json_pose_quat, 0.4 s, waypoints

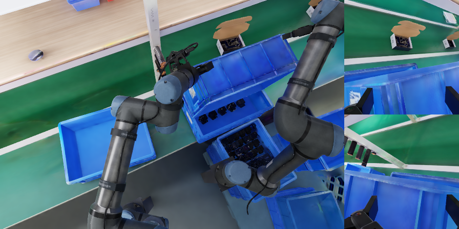R 452 -665 553, 41 65 -64, 27 -76 -59, 88. L 452 -253 554, 43 -63 -65, -25 -77 58, 88. Camera 91 20 1270, 29 -12 -95, -39 -92 0
{"right": {"position": [0.452, -0.665, 0.553], "rotation": [0.342, -0.904, -0.057, -0.248], "gripper": 0.088}, "left": {"position": [0.452, -0.253, 0.554], "rotation": [0.335, 0.907, -0.045, 0.251], "gripper": 0.088}}

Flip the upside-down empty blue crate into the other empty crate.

{"right": {"position": [0.475, -0.662, 0.549], "rotation": [0.343, -0.905, -0.057, -0.246]}, "left": {"position": [0.473, -0.255, 0.552], "rotation": [0.338, 0.905, -0.048, 0.252]}}
